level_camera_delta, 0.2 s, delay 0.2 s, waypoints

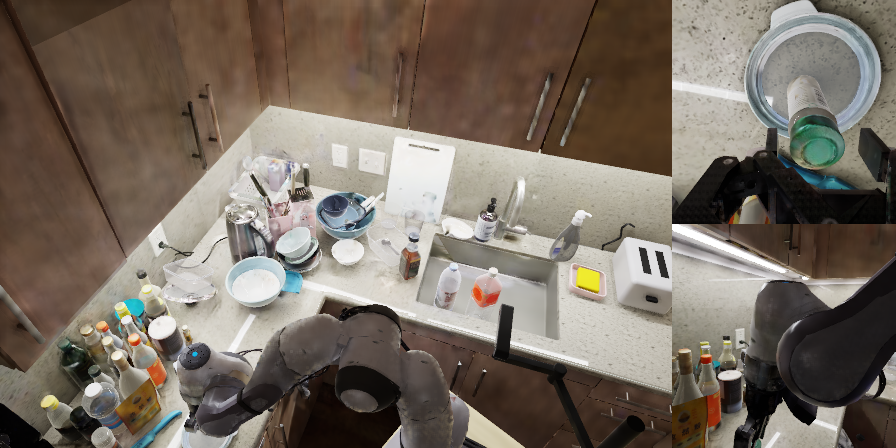R -381 1243 548, -17 98 3, -15 0 -99, 64. Camera 1356, 0 68 73, 100 0 0

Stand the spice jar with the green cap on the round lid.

R498490501500500500499
